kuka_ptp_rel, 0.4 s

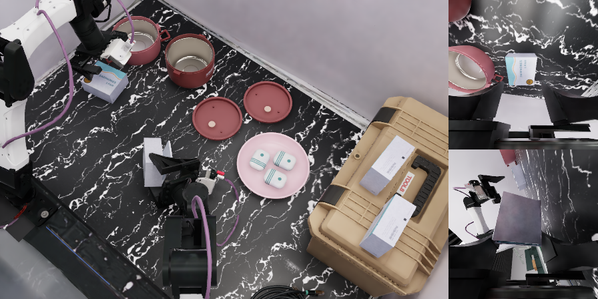R joints 40 112 33 66 -29 102, 254 59 88, 33 92 -21, -36 -9 -93, 85. L joints 13 119 110 -82 17 93, 384 383 114, 5 -30 -95, -98 -20 1, 91. Camera -17 -356 1131, 37 27 -89, 63 -77 3

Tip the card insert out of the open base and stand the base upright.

R: PTP_REL {A1 0.15, A2 -0.05, A3 0.02, A4 -0.09, A5 0.40, A6 -0.32}
R: GRIP(79.4)
L: GRIP(92.2)
